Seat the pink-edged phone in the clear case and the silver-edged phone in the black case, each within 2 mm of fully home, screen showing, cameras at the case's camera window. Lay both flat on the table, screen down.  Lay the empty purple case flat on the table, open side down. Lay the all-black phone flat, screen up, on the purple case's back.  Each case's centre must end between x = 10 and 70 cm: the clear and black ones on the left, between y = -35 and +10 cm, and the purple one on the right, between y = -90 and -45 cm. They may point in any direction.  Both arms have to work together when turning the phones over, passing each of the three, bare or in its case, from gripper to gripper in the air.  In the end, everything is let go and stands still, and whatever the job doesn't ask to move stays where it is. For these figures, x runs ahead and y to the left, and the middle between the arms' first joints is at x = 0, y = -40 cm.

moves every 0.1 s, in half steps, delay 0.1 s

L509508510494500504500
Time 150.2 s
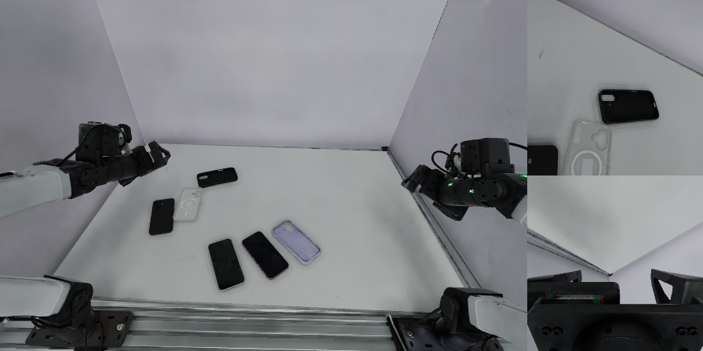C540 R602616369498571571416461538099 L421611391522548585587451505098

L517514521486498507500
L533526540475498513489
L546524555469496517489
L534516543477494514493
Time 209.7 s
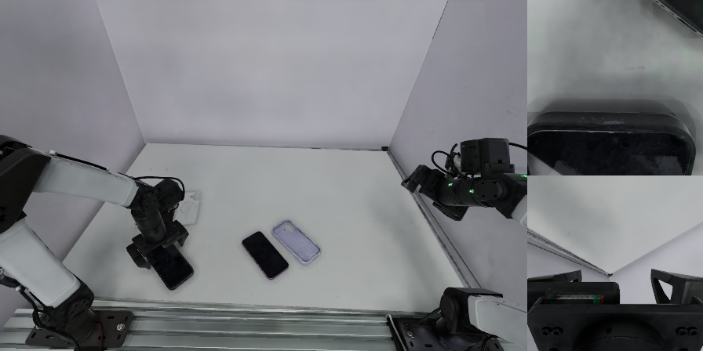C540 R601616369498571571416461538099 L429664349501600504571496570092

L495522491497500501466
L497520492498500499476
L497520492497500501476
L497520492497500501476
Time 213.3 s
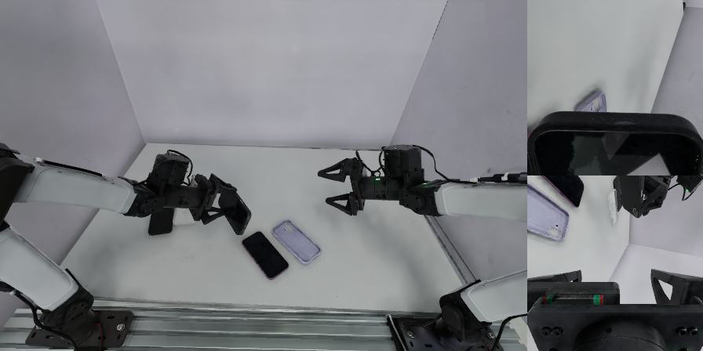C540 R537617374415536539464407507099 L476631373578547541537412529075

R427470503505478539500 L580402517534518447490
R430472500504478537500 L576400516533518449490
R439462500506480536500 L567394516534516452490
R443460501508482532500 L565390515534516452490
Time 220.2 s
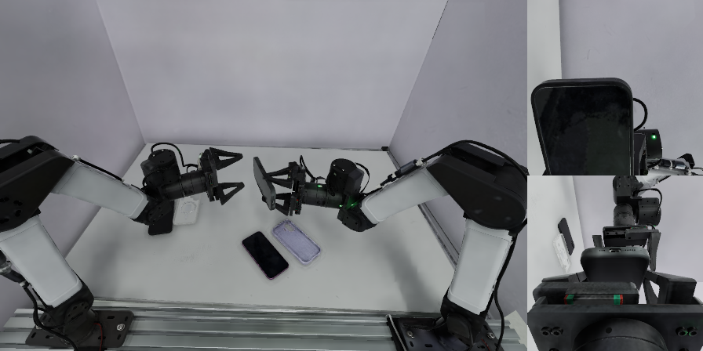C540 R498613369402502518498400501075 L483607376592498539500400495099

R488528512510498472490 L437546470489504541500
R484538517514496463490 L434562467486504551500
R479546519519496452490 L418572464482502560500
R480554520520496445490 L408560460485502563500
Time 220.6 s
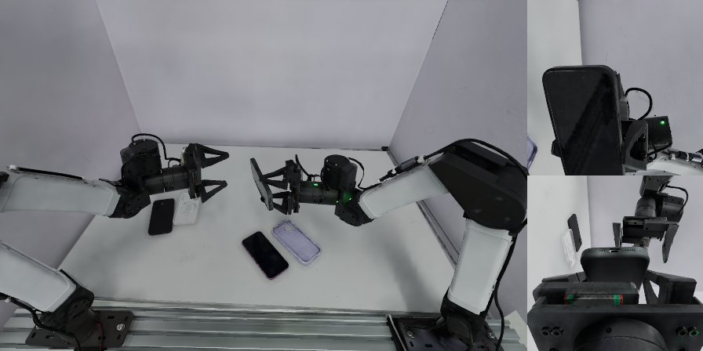C540 R496615371402511517488401494075 L473604373590510541514401492099

R484566517519496441490 L423558462483506558500
R485574515519496436490 L438560466482506551500
R488582517520498434490 L463564469478508536500
R491590516518498434490 L479562473478508525500
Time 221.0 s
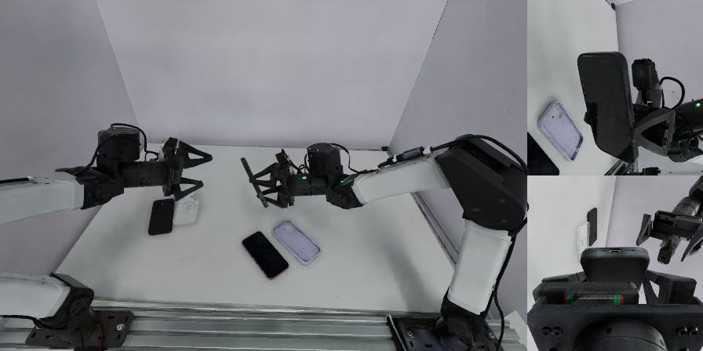C540 R490619375407531518465409479075 L461605370584531544538408491099

R495594515516498433490 L491548481480506515500
R498590514516498433490 L494532489485506509500
R501582518519498432490 L496522494489504504500
R502576516521498433490 L498516495492504503500
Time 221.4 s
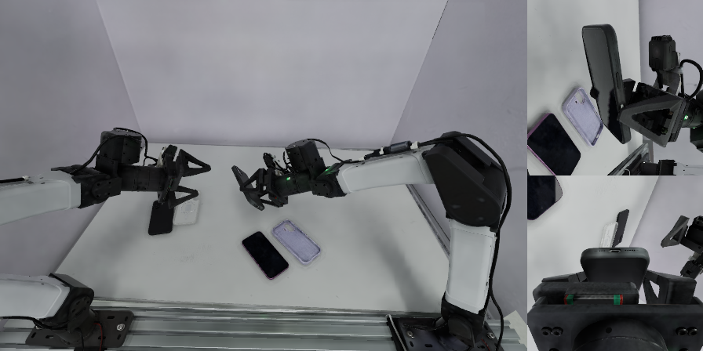C540 R486628378416550520446421471075 L460609368583537541543410495099

R504574515521498433490 L502514496492504503500
R507574514521498433490 L503512497493504501500
R511574514521500433490 L503510499494502499500
R513572515521500433490 L501508498
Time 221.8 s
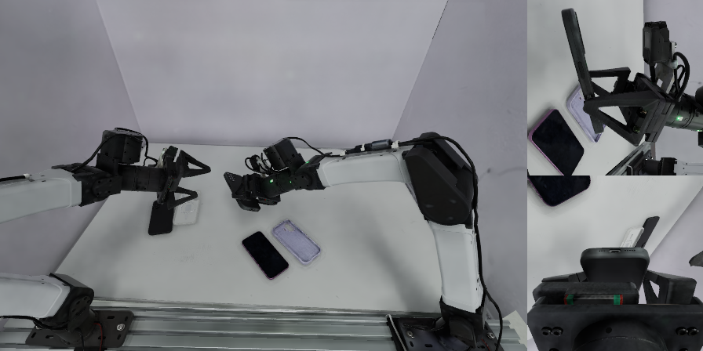C540 R482636381430567526429441460075 L460610367583539539544410497099

R515570515521500433490
R516566518521500433490
R520564520522500431490
R523562517522500431490
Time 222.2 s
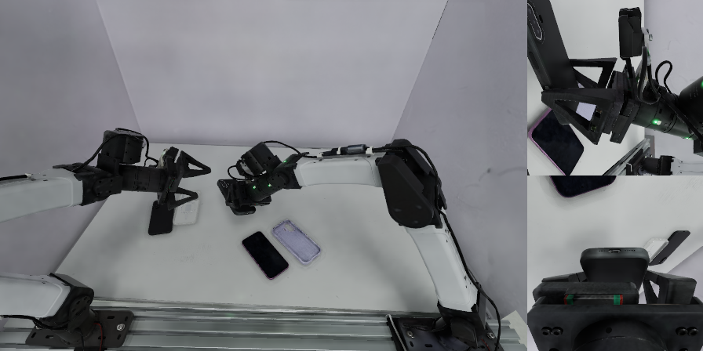C540 R478644384447578533419465453075 L460610367584539538544410497099

R529564513519502436490
R535564509514502443490
R542550503509504454490
R543542501504504465490
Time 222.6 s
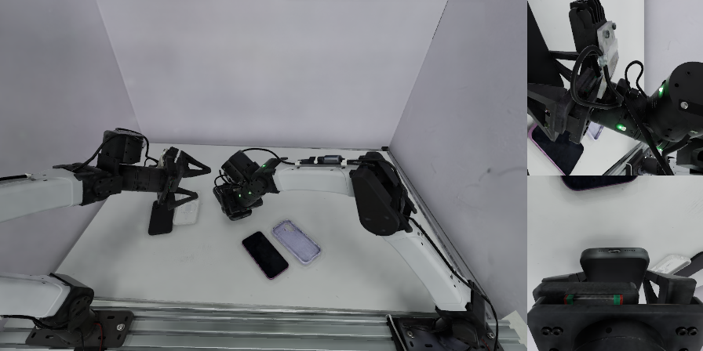C540 R475652386463584540415487449075 L460610367584539538544410497099

R541532501503506473490
R535526500503506479490
R530528500504506482490
R529528498503504484490
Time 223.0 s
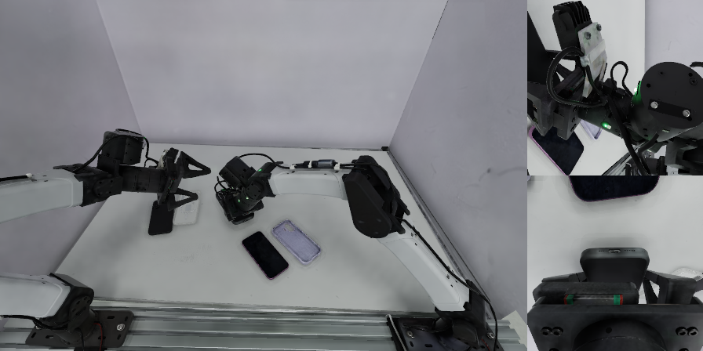C540 R477657387469586541414494449075 L460611367584540538544410498099

R528528497503504484490
R528532497500504485490
R528534497500504485490
R528534495500504485490
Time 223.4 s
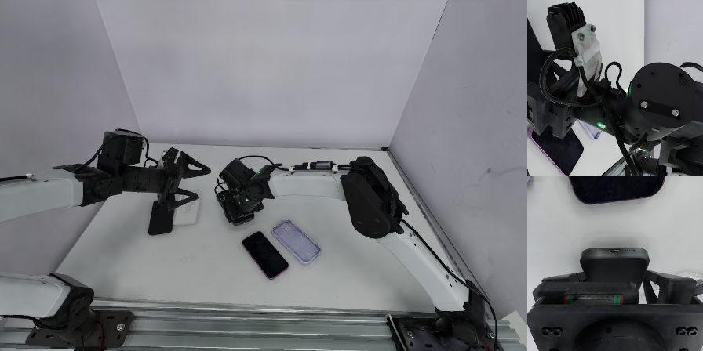C540 R477658387470586542414495449075 L460611367584539538543410498099

R528528495500506485490
R528524495500506485490
R528518497500506485490
R528518497500506485490
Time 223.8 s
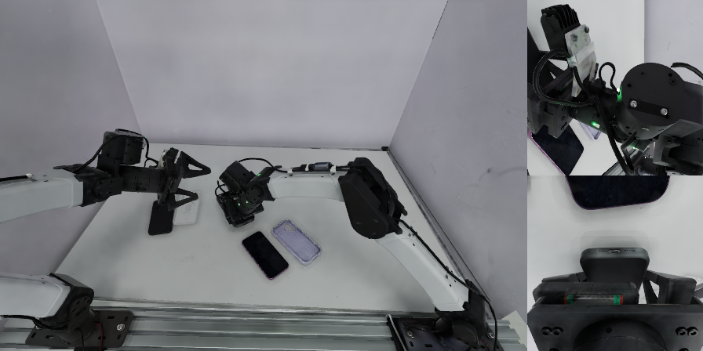C540 R477660387470586542414495449075 L460611367584539538543410498099

R528516497499506487490
R526514496499504487490
R522510494499504488490
R518510493498502490490
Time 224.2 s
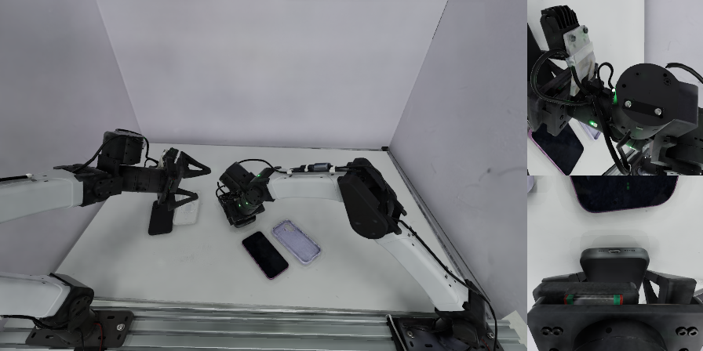C540 R479661388473586543414498450075 L460611367584539538543410498099

R511508494
R504504495
R502502496
hold
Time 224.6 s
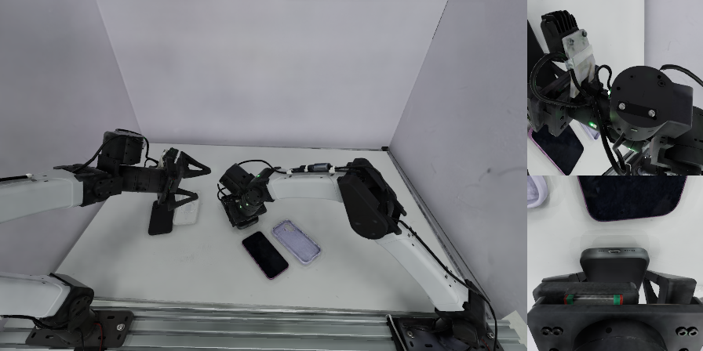C540 R481662387477588543413502450075 L460611367584539538543410498099

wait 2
R497502501
R497506501
R497508501
R497510501
R497512501
R497510501
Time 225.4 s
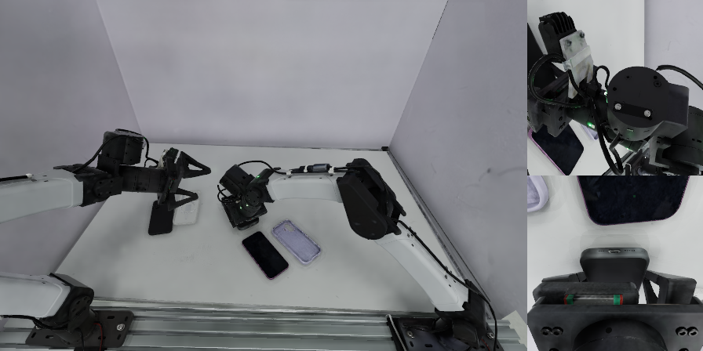C540 R481663386478588542413502450075 L460611367584539538543410498099

R495508502502500505525
R494504504502500505525
R491500505502500505523
hold
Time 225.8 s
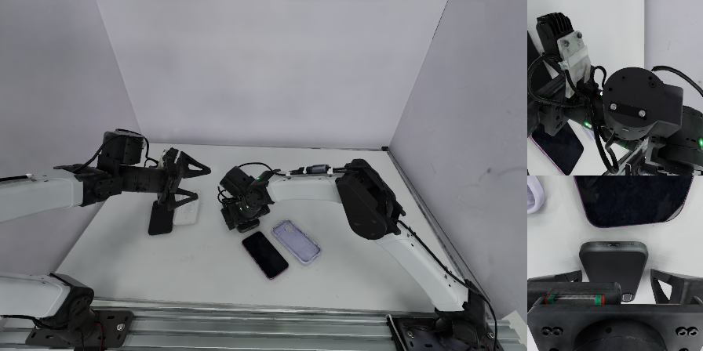C540 R480664387477587543413501450098 L460611367584539538543410498099

hold
hold
hold
R501504498
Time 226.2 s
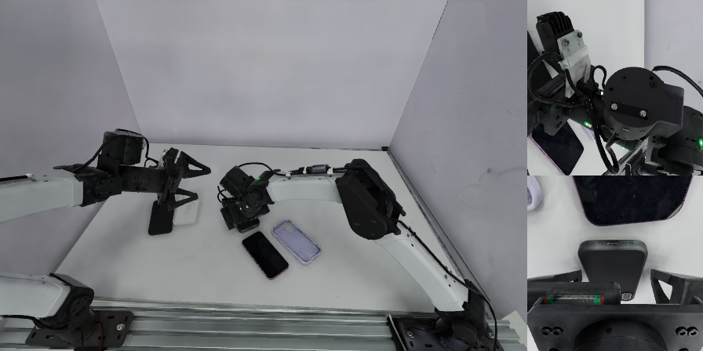C540 R480664387476587543413501450098 L460611367584539538543410498099

R502490496
R502478496
R502450496
R502424496
R501394498
R498372499
R501390498
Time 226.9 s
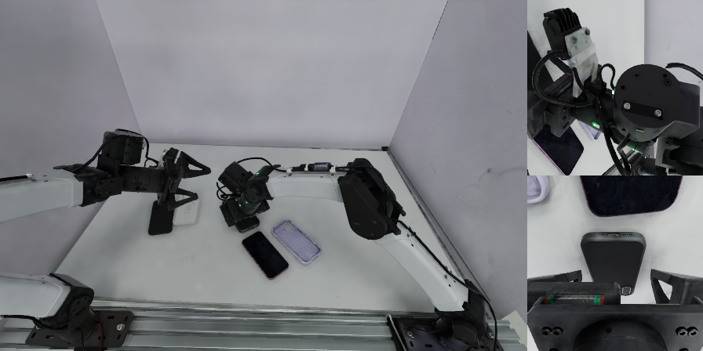C540 R480659387477588543413502450098 L460611367584539538543410498099

R516390489497498501500
R530392481
R555404465491496496500
R568408454489492495500
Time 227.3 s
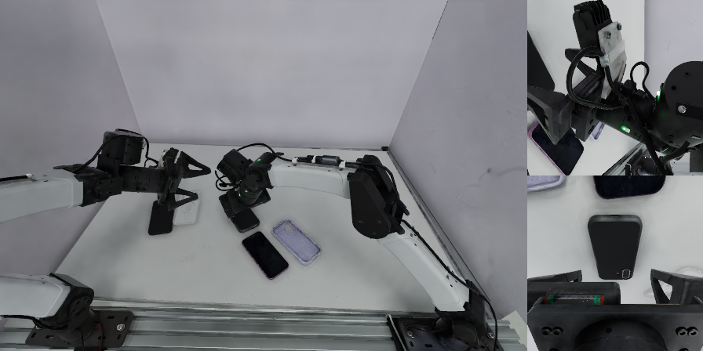C540 R481649386478588542413502450098 L460611367584539538543410498099

R569428452487492494500
R574448450485490494500 L510510493501500503500
R578464451484488493500 L520520485500500504500
R590476448481488489500 L527528477501500507500
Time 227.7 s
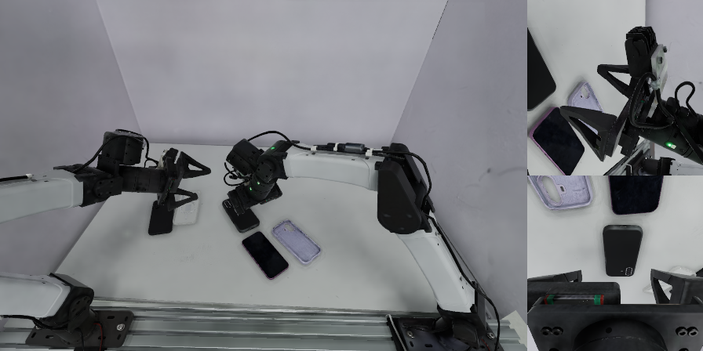C540 R490641379480591537415502448098 L460612367583540539544410498099

R569470467485490494500 L525518483
R568464469486492496500 L532522481505498504500
R571466463486490496500 L541532476504496506500
R587474451482488492500 L555546465503498508500
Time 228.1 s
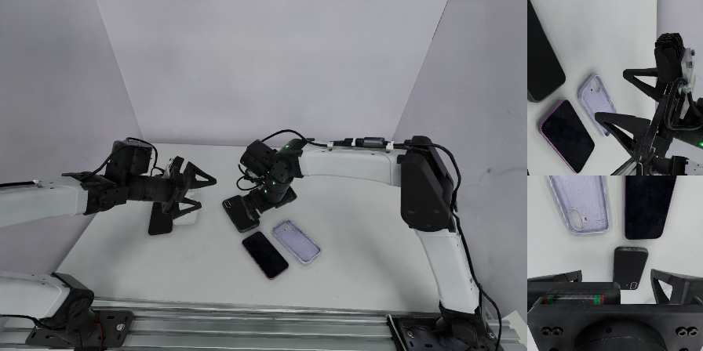C540 R501641372483594529417502445098 L464618363581545538549413498099

R570470461485490494500 L546534474504498506500
R569470462487490494500 L540536485504492506500
R567474462487490494500 L538534488505490504500
R573482458484490493500 L542536484505492504500
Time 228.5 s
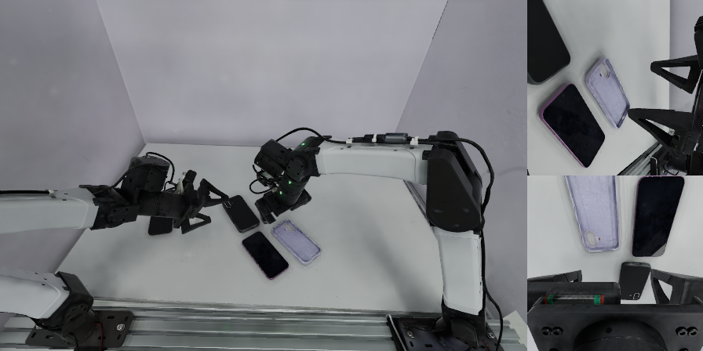C540 R510639368485596524419502442098 L470624357579548537553415497099

R566478463485492494500 L541532481503494503500
R554476471487494494500 L532520492504492502500
R549480473489494495500 L526512496504492500500
R542482475489494495500 L523510497504494500500
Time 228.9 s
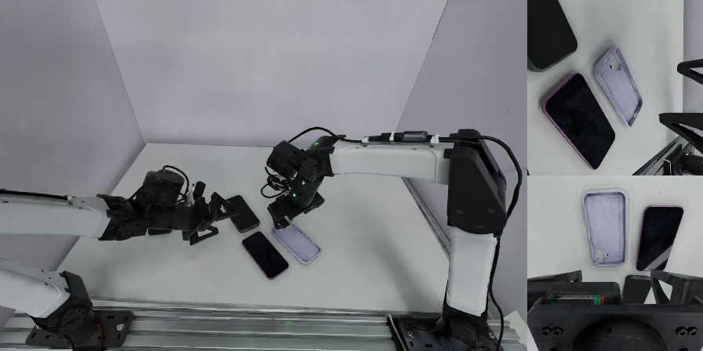C540 R517638363488597520420502440098 L476631353577552537557418497099

R541486476491494496500 L519510495
R537484479490494498500 L519508495
R536484478492496499500 L518508495500496500500
R535482480492496499500 L518508493
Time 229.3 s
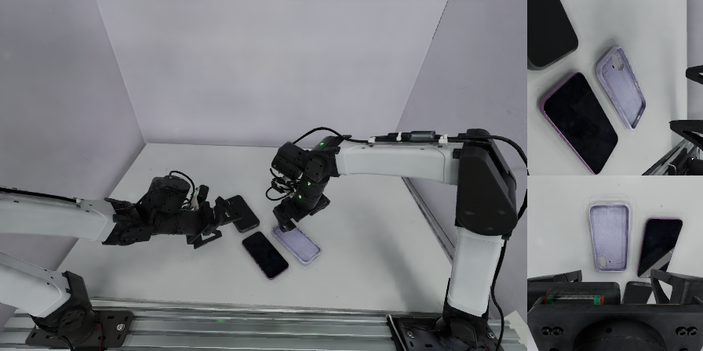C540 R521638361489598517421502438098 L478633352576552539558419496099

R534482482492496499500 L518508493
R529482484492496499500 L515504496
R525484487492498499500 L512500499
R520486489494498499500 L509498500
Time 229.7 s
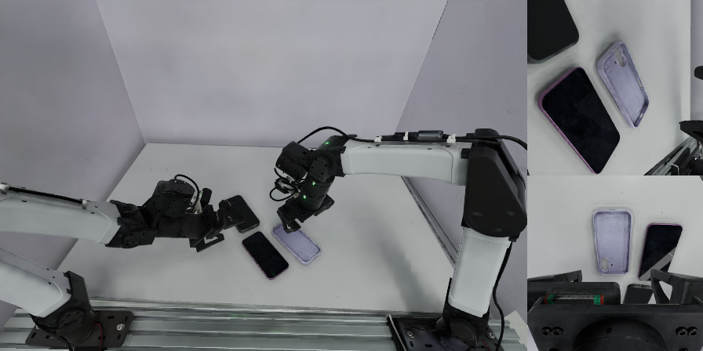C540 R523638360490598516422502438098 L479634351575553539559419497099

R518488488494498499500 L509498500
R517488490494498499500 L508498497
R517486490494498499500 L508500497
R517486492 L508498497
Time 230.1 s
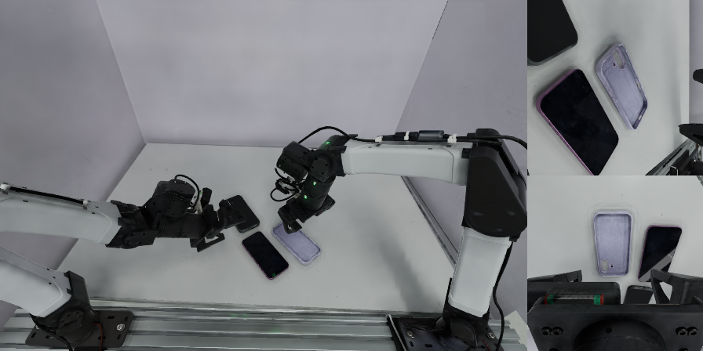C540 R524637359490598515422501438098 L480634351575552539558419497099

R511490494 L504500500
R504496495
hold
hold
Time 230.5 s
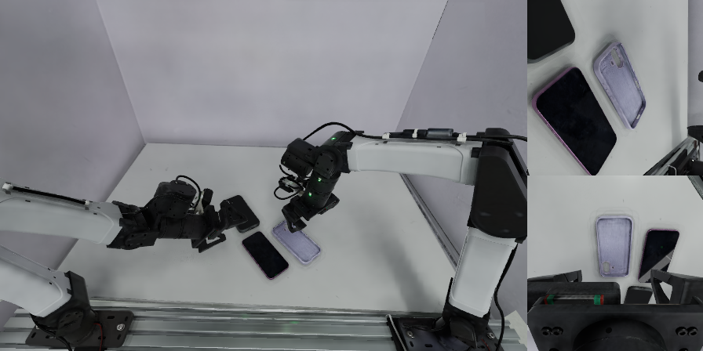C540 R525636359490599513422500437098 L480634351576552539558418497099

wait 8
R489530510
R480556522
R476564525
R475582528
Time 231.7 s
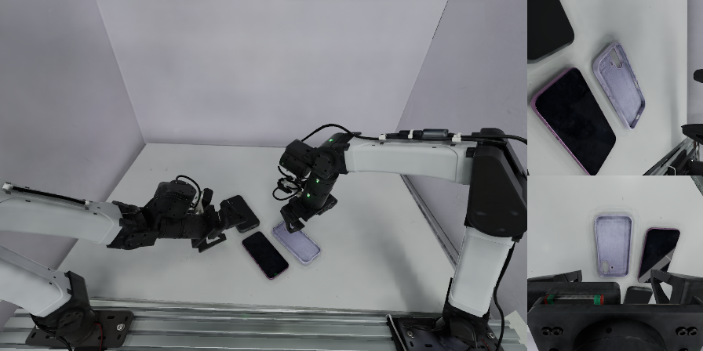C540 R524638360490599513422500437098 L480634351576552539557418497099

R474586530
R476572531
R475578533504498502495
R474580534504498502495
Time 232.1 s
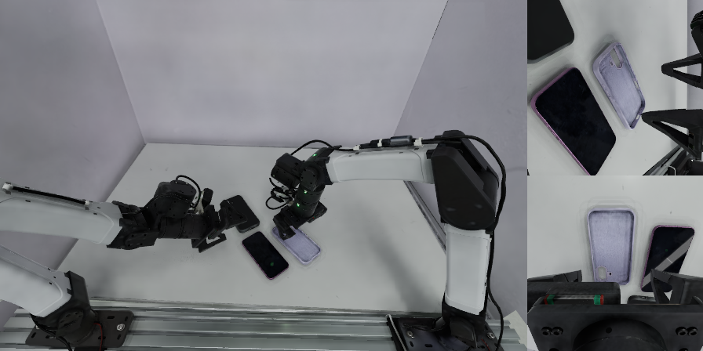C540 R521650363491599512422501437098 L480634351576552539557418497099

R476572531
R482570525
R489560521
R493548516
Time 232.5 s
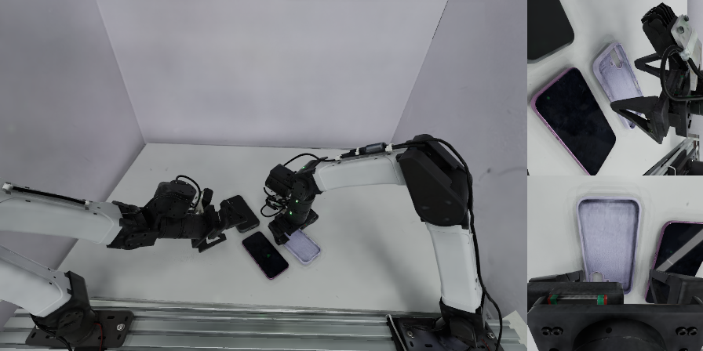C540 R517661366491599512423501436094 L480634351576552539557418497099

R498546510
R501540507
R502534505
R502526505
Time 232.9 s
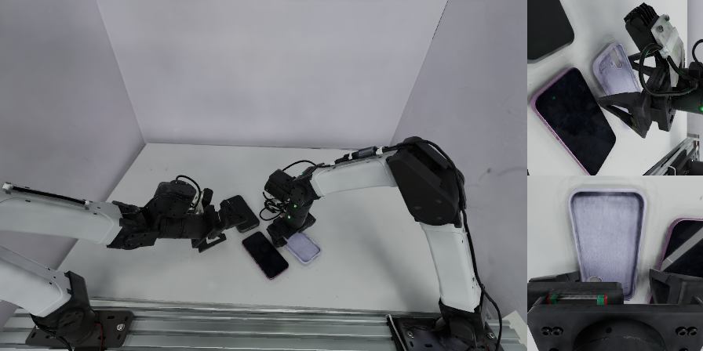C540 R517665367490599513423501436094 L480634351576552539557418497099

R503522503
R505520504
R503520503
R505520504500500500460
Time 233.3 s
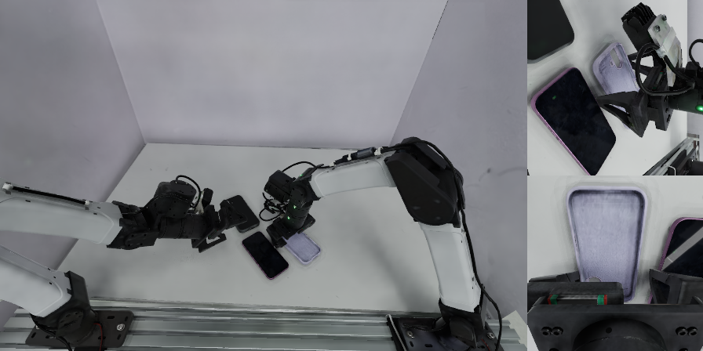C540 R516665367490599513423500436094 L480634351576552539557418497099

R505520504500500500460
R505520502498500499471
R506520501498500499476
R506518501498500499476
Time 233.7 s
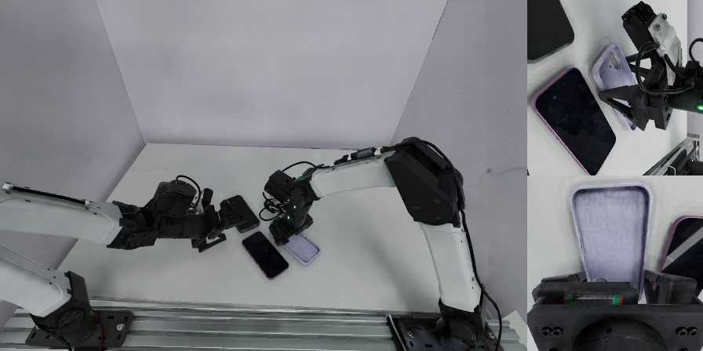C540 R516665367489598514423501436076 L480634351576552539557418497099

R506518501498500499476
R506504501
R506488501
R506458501
R506430501
R501410503495504507490
R492394508495506515490
R486394507493510532490
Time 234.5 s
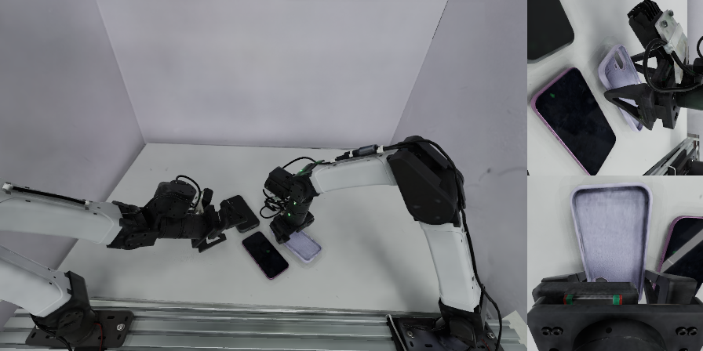C540 R517662368490599512423500437076 L480634351576552539557418497099

R483402508488514543490
R479410508485518550490
R475420507483520554490
R470428504482520556490
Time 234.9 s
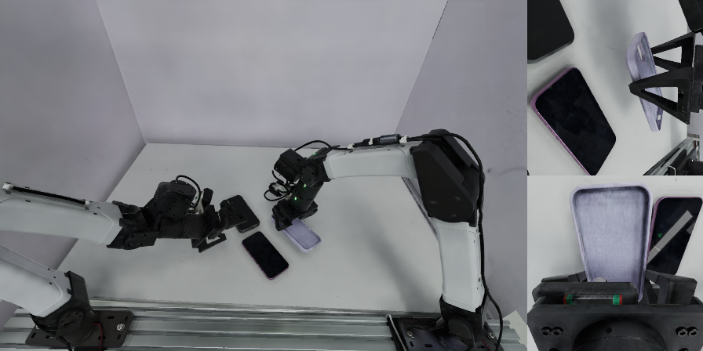C540 R516651370473596507420481444076 L480634351576552539558418497099

R463426504483518558490
R457418508484518561490
R456412511485518563490
R455408513485520563490
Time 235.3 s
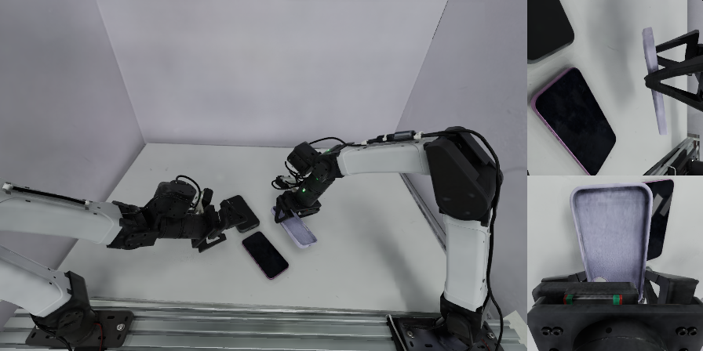C540 R514648371456590502420462453076 L480634351576552539558418497099

R456408511486518566490
R456406511486518566490
R457404514486518566490
R456398516486518566490 L502490505501502494500
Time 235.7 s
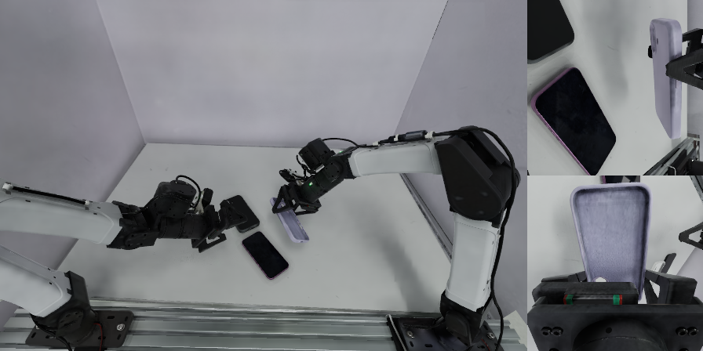C540 R511642373436577500428440466076 L480634351576552539558418497099

R455394518488518567490 L505482513499502487500
R458392516488516567490 L510464526499502471500
R458390516490516568490 L516448538499502458500
R461386520492516568490 L523434543498504449500
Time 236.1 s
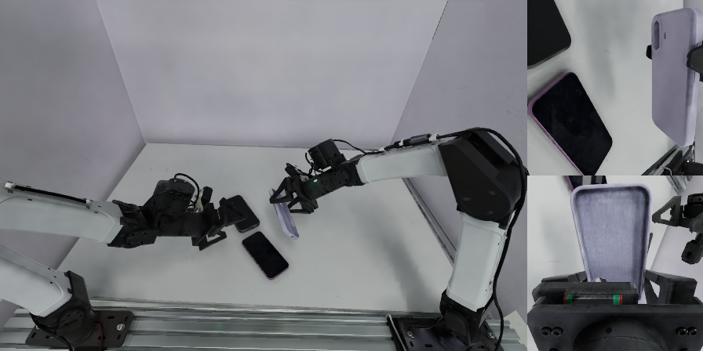C540 R508637375420560502441422481076 L480633353578549540554416498099

R463384519492516568490 L526426540497506442500
R463378519494516569490 L530420537496508439500
R465376520494516569490 L528414536497510437500
R467378521494516569490 L526410535499510436500
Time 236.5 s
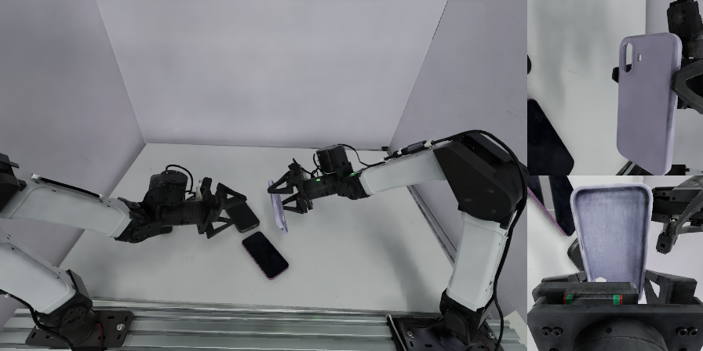C540 R504631377408539508461408494076 L482627361586532540535406500099

R470384519494516569490 L526404535500510435500
R474402515494512559490 L524406530504510441500
R478420510494510550490 L522406525505508448500
R483432504499506537490 L515414515507508459500
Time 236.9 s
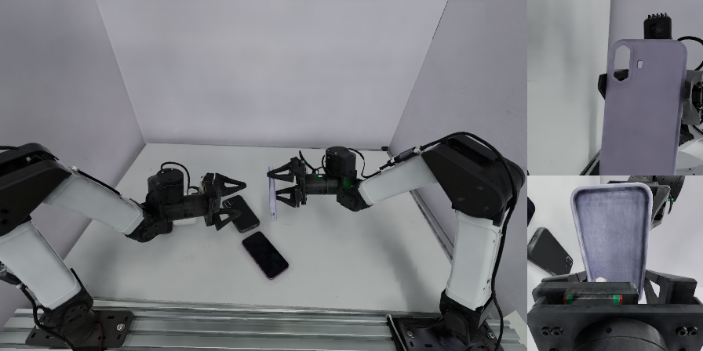C540 R502621381402515515485401502076 L485623367591514539514401504099

R488442501504504526490 L512426507509506469500
R490456498505502518490 L505446502507506479500
R491466496504500511490 L504460502506504485500
R491474496503500508490 L504468502505504489500
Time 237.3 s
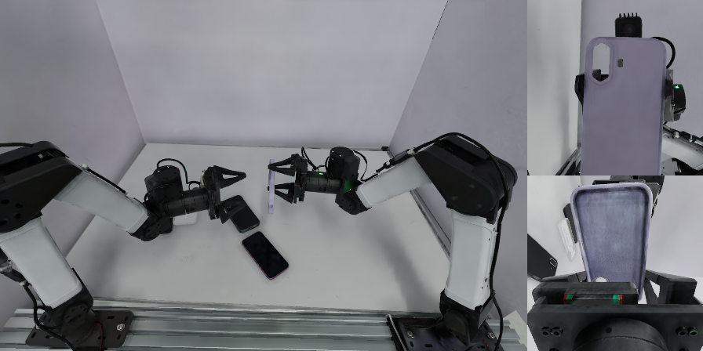C540 R501616382402505518495400503076 L486616368592503538503400502099

R491478496504500506490 L503472503504504491500
R491478496504500506490 L503476503503504493500
R493482497505500504490 L501484503
R496486498 L500494500
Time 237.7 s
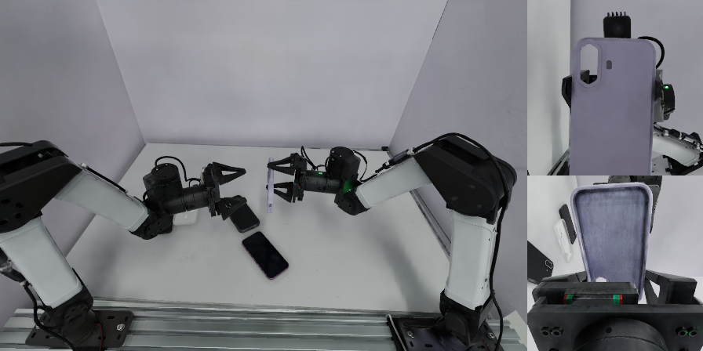C540 R500614382402503517497400503076 L487613369593499537499400501099

R499490502
R501492503
R501492503
R501494503
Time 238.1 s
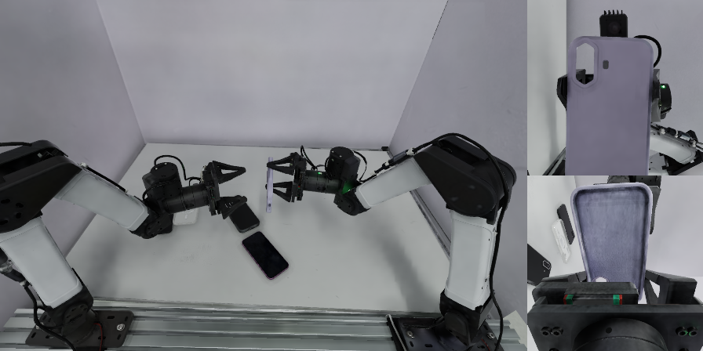C540 R500613382402502518498400502076 L487612369593498536498400500099

R501494503
R499494502
R500494500
R500494500
R500494500
R500494500
R500494500
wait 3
L518504499
L538504499
L559506500
L567504497
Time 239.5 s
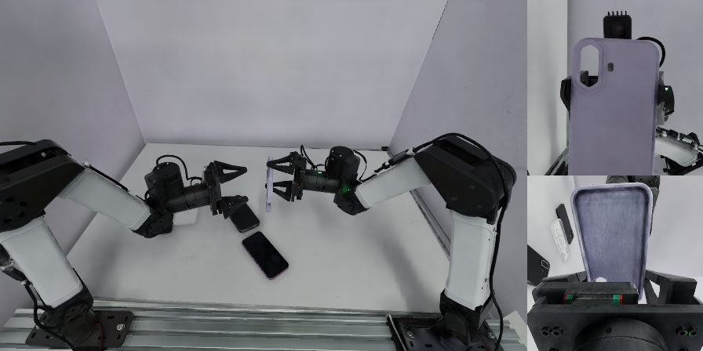C540 R500613382402502518498400502076 L490613369593498536498400501099

L563504497
L544502500
L536500503
L530500502
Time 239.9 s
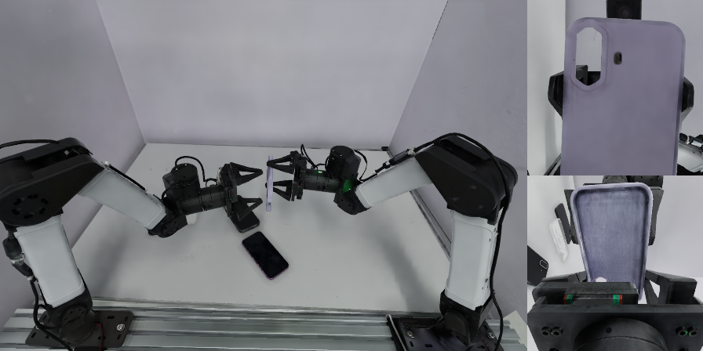C540 R500612382402502518499400501076 L498614369594499535498400501099

L529500499
L528500497
L526500496
L520500498
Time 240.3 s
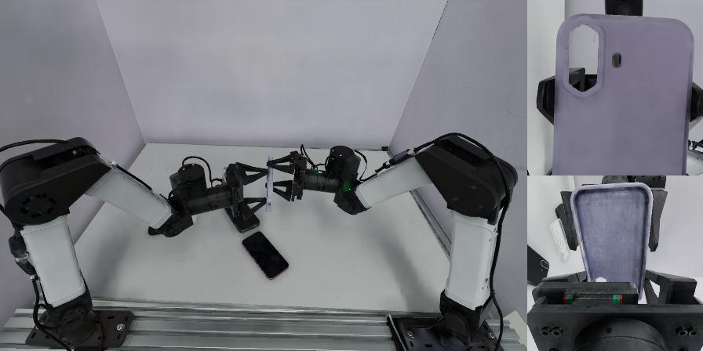C540 R500613382402502518498400502076 L501614369593499536498400501099

L520500498
L521500496
L519500495
L516500494
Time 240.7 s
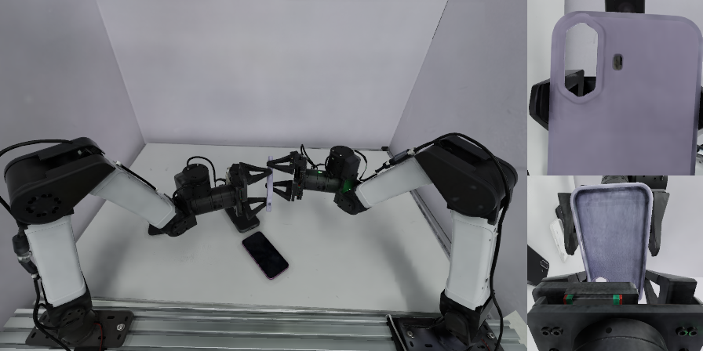C540 R500613382402502518498400502076 L503614369593499536498400501099

L511500496
L508500497
L509498495
L509498495500500500460
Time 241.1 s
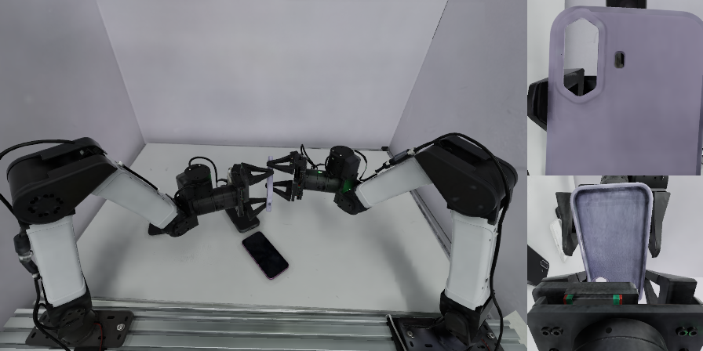C540 R500613382402502518498400502076 L504614369593499536499400501099

L509498495500500500460
L503500497500500500466
L503502497500500500475
L503502497500500500475
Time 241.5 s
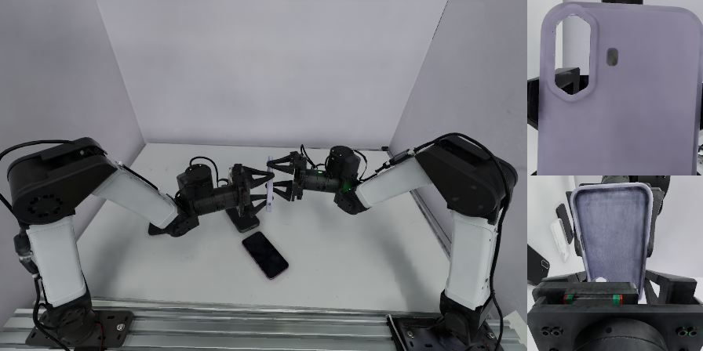C540 R500613382402502518498400502076 L505613369593498536498400500076

L503502497500500500475
hold
hold
hold
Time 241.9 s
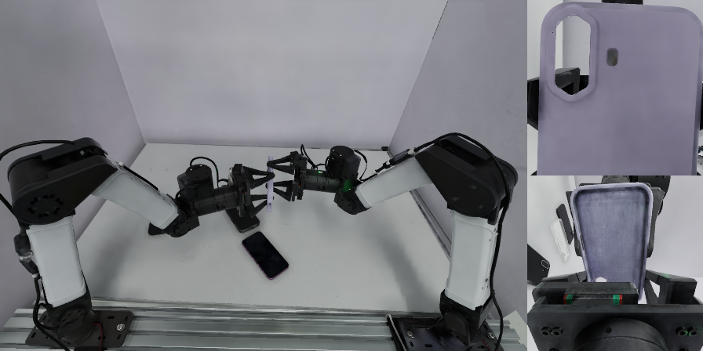C540 R500613382402502517498400502076 L505613369593498537498400500076

hold
R500500500499500502524
R500500500499500502524
R500500500499500502522
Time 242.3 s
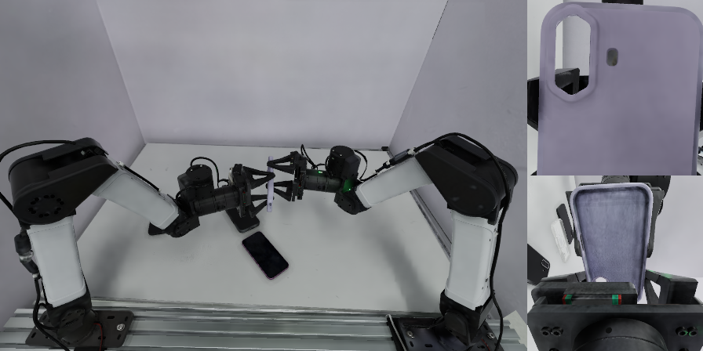C540 R500613382402502517498400502087 L505614369593499537498400501076

L496494505
L492488508
R500504500 L493488506
R500506500 L497488503
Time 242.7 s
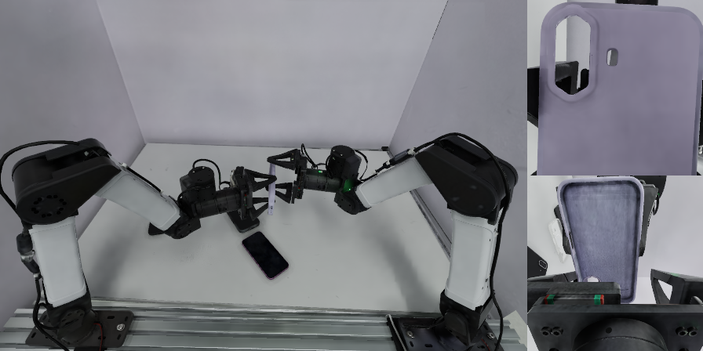C540 R500612382402501517499400501098 L506615368593500536499400501076

R518506499 L497488503
R537506501 L497488503
R563506495 L497490503
R589504491 L497490501
R593494488 L497490501
